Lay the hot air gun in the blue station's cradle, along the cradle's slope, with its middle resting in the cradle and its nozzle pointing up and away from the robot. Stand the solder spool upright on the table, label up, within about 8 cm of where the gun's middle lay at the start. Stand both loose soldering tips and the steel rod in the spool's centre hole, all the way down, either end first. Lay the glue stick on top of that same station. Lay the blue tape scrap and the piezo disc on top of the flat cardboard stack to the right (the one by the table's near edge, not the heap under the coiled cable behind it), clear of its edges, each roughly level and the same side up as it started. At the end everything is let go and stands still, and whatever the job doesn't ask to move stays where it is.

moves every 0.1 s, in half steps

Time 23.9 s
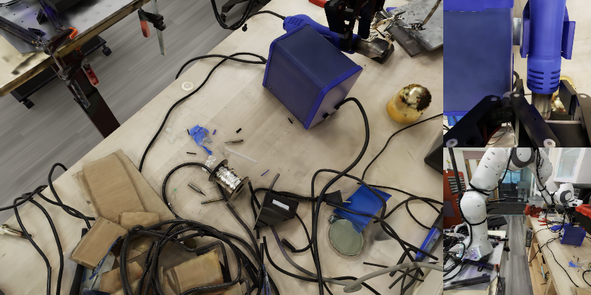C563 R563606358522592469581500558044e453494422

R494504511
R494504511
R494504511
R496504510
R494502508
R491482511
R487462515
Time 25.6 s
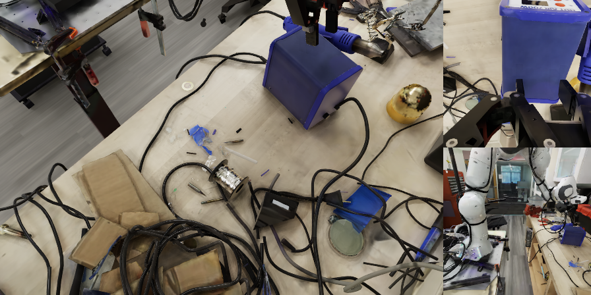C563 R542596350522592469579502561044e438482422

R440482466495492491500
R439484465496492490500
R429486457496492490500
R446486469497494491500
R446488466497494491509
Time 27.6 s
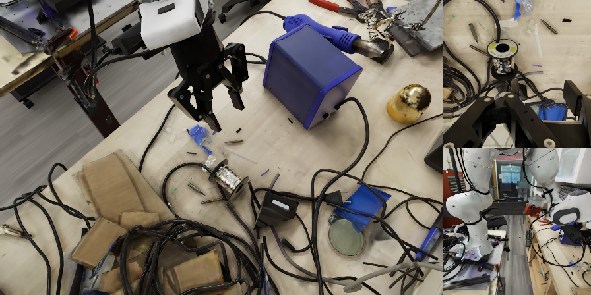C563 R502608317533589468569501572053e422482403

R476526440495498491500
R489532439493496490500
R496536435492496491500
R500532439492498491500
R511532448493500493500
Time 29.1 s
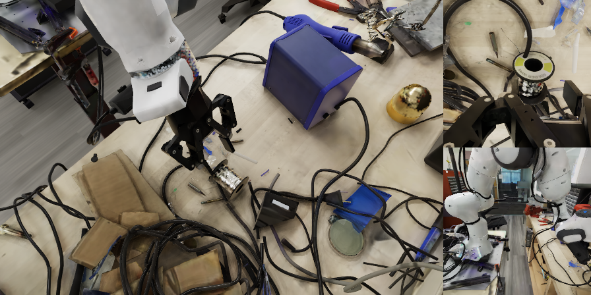C563 R499624304537587469567498574053e420495387

R509496475492500497500
R508494476492500497500
R508492479493500498500
R508492479493500498500
R507496482493500498500
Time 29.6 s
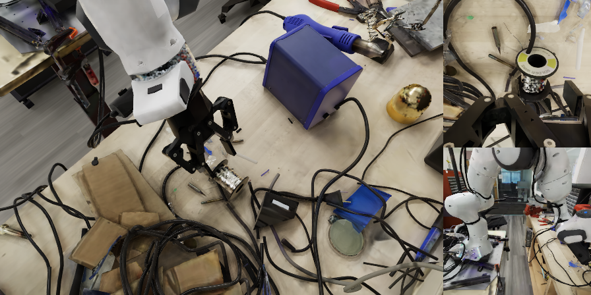C563 R500623302538587467567499574053e421496386

R505498487
R503502494
hold
hold
hold
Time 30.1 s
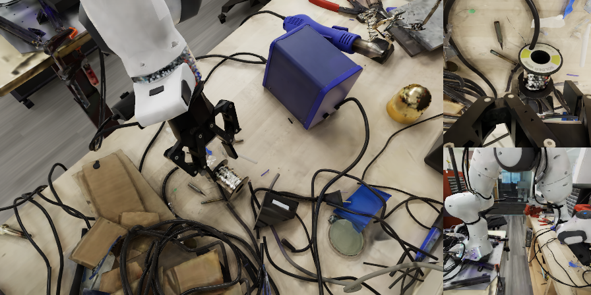C563 R500624301538586465567500574053e422498385

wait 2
R507514496
R512526492
R514532489500498500500
R517536486
R516534485
R513530485
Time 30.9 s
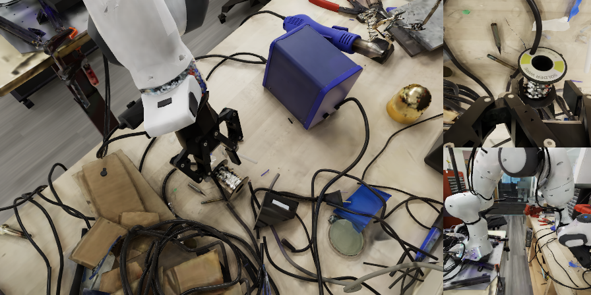C563 R502629300538586466566500575053e424501383

R514524486
R513520488
R512516489
R510516490
R510516490
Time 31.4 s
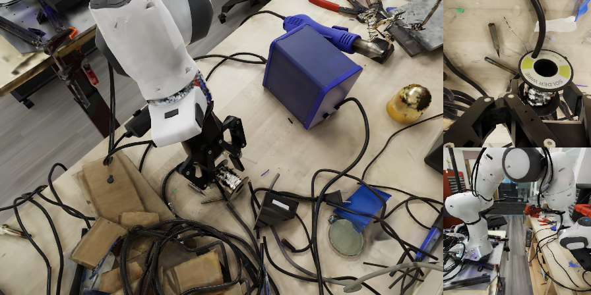C563 R504632298538586466566500575053e425505382

R507512493
R506508494
R504504496
R503502497
hold
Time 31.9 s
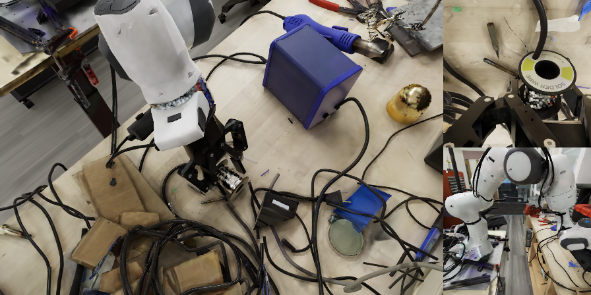C563 R504633298538586466566500575053e426506381

R501500499500500500460
R501502499500500500460
R500502500500500500460
R500502500500500500460
R500500500500500500463
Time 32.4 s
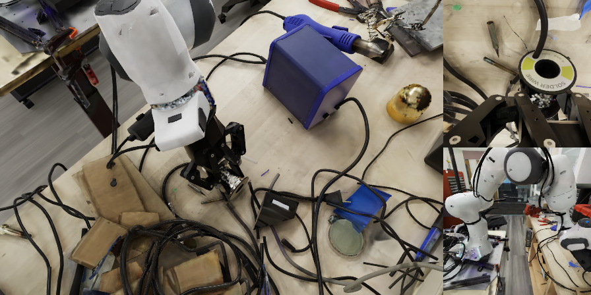C563 R505633297538586466566500575036e426506381

R500500500500500500463
R500500500500500500463
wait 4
R500496503
R503494506
R504488510
R505482514
R505474514
R504468516
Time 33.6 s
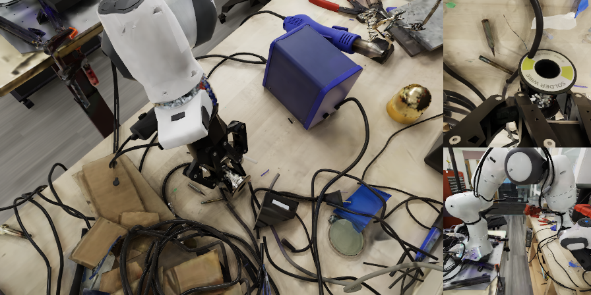C563 R506633298539586466566500575036e426506381

R498468513
R496468510
R493468507
R491470508
R491470508
R491470508
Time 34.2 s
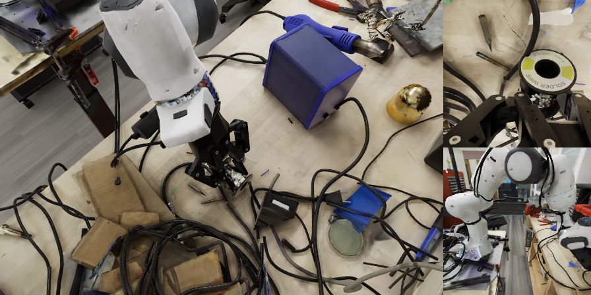C563 R507632298539585465565501576036e427506382

R491474511
R491482511
R491492511
R494500508
R496504504
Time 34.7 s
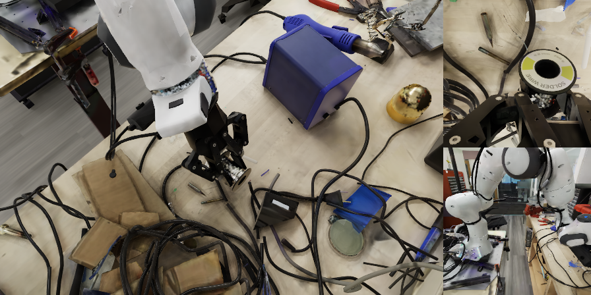C563 R506629300538586465566501575036e426502384

R500506500
R502504496
R503502494
R504502496
R504502496
R504502496
R504502496
R504502496
R504502496
R504500496
R504502496
R504502496
R503502497
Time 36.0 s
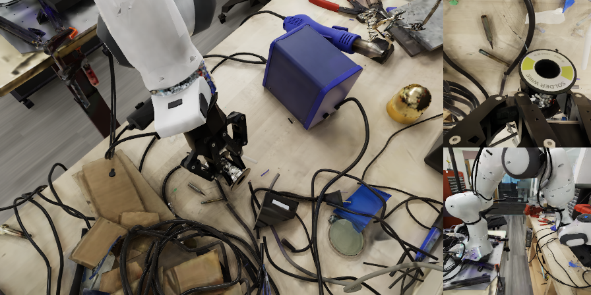C563 R505629300538586466567500575036e426502384

R503504497
R501504499
R501504499
hold
hold
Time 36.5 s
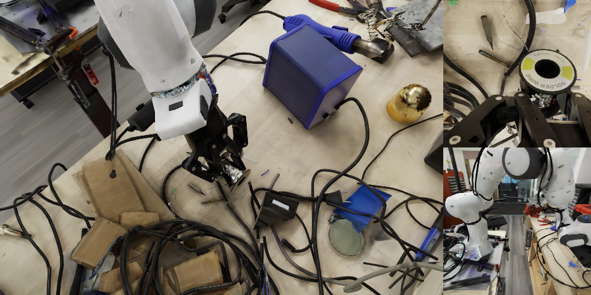C563 R505629300538586466567500575036e426502384

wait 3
R501478504
R501456507
R498450518513508505490
R494446528527516508490
R491452539538522511490
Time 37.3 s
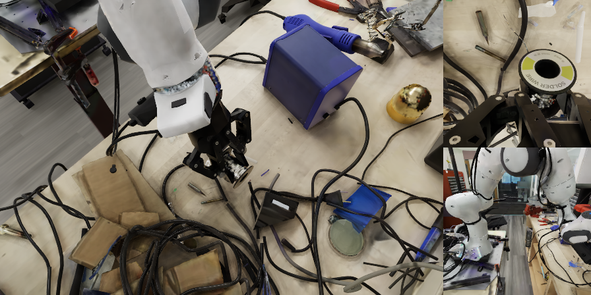C563 R506626301536589471569496573036e426500385

R493458548544528511490
R493468554545530512490
R494476555546532514490
R493482554546532514490
R492482549546534514490
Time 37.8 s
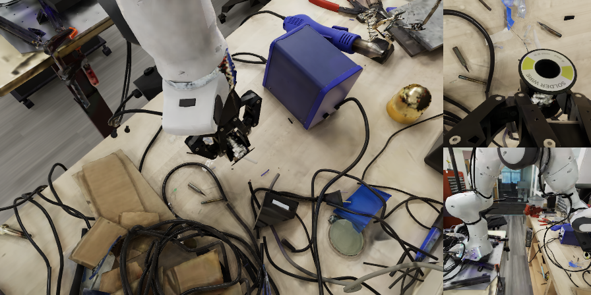C563 R507621310527596494580482558036e425495389

R489484546548534515490
R488484545546534517490
R491488542546534517490
R495492541546534517490
R498500538546534517490
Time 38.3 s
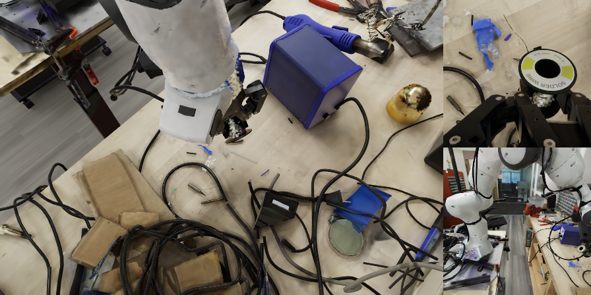C563 R505618320520596519590474536036e426496389

R499506537548534515490
R499510534549534517490
R499512534548534518490
R499516537548534518490
R500518541548534518490
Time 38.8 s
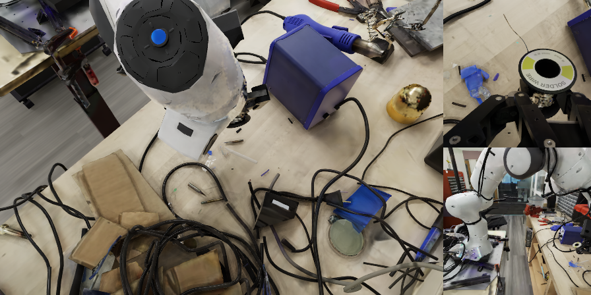C563 R506618328519588543596474512036e428503384

R499520545551534518490
R497522547551534518490
R498526544551534518490
R498530544550534521490
R498530544550534521490
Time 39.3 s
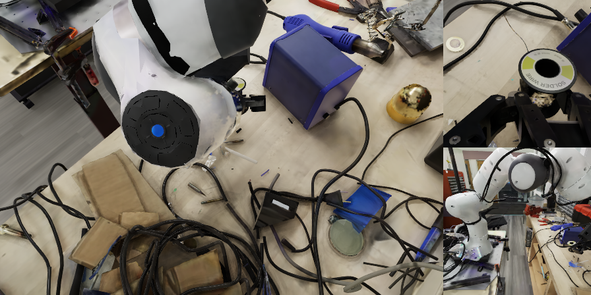C563 R506622338522573564597481488036e428512378

R500532544550534521490
R500532544553534521490
R500530541550532521490
R498522530539524518490
R498522518528516515490
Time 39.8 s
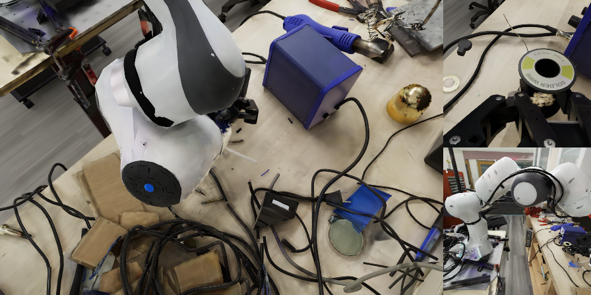C563 R506628345529557577595492470036e428522374

R500520511518510513490
R500518508514508512490
R500516508511508512490
R497516508511506512490
R496512507510506510490
